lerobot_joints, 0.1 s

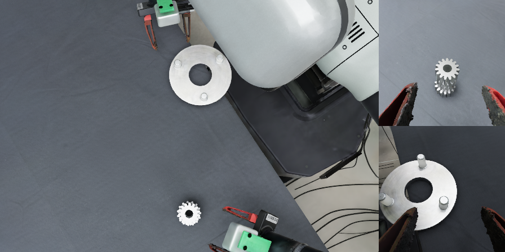R joints -29 103 -27 -101 -31 38, 139 -169 80, 30 73 -62, 93 -37 0, 60. L joints -4 97 -26 69 30 -40, 270 202 174, 45 -67 -59, -83 -56 0, 59. Camera 290 127 1012, -9 -13 -99, -83 55 0
{"right_j1.pos": -29.2, "right_j2.pos": 103.2, "right_j3.pos": -26.9, "right_j4.pos": -101.1, "right_j5.pos": -31.0, "right_j6.pos": 37.8, "right_grip.pos": 65, "left_j1.pos": -4.1, "left_j2.pos": 97.4, "left_j3.pos": -25.7, "left_j4.pos": 68.8, "left_j5.pos": 30.3, "left_j6.pos": -40.3, "left_grip.pos": 64}

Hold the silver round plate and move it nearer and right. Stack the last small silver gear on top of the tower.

{"right_j1.pos": -29.0, "right_j2.pos": 103.1, "right_j3.pos": -26.8, "right_j4.pos": -101.1, "right_j5.pos": -30.4, "right_j6.pos": 38.0, "right_grip.pos": 66, "left_j1.pos": -4.1, "left_j2.pos": 97.4, "left_j3.pos": -25.7, "left_j4.pos": 68.8, "left_j5.pos": 30.2, "left_j6.pos": -40.3, "left_grip.pos": 65}
